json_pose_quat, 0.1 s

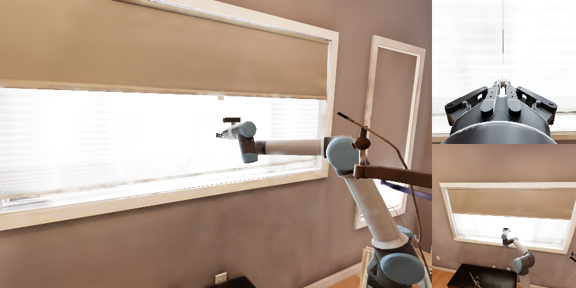R 810 93 576, 87 -45 -21, -46 -89 0, 11. Camera 71 1122 698, 59 -79 -13, -80 -60 1
{"arm": {"position": [0.810, 0.093, 0.576], "rotation": [0.149, 0.756, -0.184, 0.610], "gripper": 0.011}}

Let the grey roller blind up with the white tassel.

{"arm": {"position": [0.809, 0.093, 0.582], "rotation": [0.148, 0.754, -0.183, 0.613], "gripper": 0.000}}
